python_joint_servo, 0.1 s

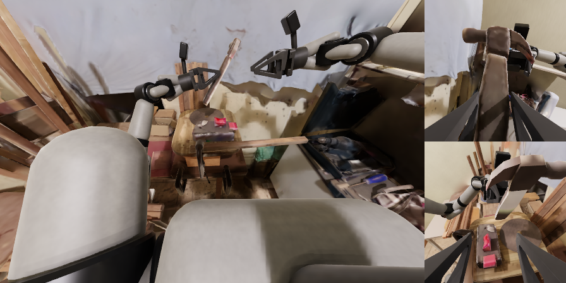R joints -77 67 -59 -99 81 12 -65, 500 -85 479, 5 97 -24, 99 -9 -13, 58. L joints -19 24 6 -119 60 46 -55, 539 42 456, 13 -97 21, -97 -7 25, 41. Torso joints 669. Base. Camera 62 60 585, 71 0 -71, -1 -100 0
right.servo_j([-1.343, 1.169, -1.022, -1.725, 1.408, 0.207, -1.132])
right.gripper.move(0.058)
left.servo_j([-0.339, 0.425, 0.109, -2.071, 1.039, 0.810, -0.959])
left.gripper.move(0.041)
torso.move(0.669)
base.move(0.000, 0.000, 0.000)

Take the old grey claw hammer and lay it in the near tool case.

right.servo_j([-1.322, 1.172, -1.004, -1.704, 1.459, 0.185, -1.159])
left.servo_j([-0.339, 0.397, 0.090, -2.076, 1.033, 0.777, -0.959])
left.gripper.move(0.000)
